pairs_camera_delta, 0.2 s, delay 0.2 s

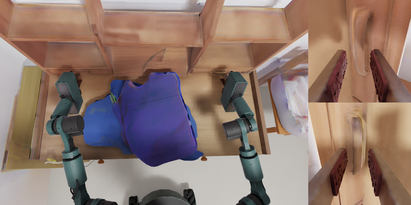R 314 -111 807, -5 -66 75, -1 75 66, 21. L -329 -104 777, -4 -66 75, 1 -75 -66, 22. Base. Camera 788, 3 -24 -97

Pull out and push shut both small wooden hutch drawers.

R: position x=+2 y=-14 z=+16 rotation rx=+0.0 ry=+0.5 rz=+0.0 grip=-5 | L: position x=-1 y=-14 z=+16 rotation rx=+0.1 ry=-0.2 rz=+0.0 grip=-6 | base forward=+0 left=+0 turn_left=+0.0
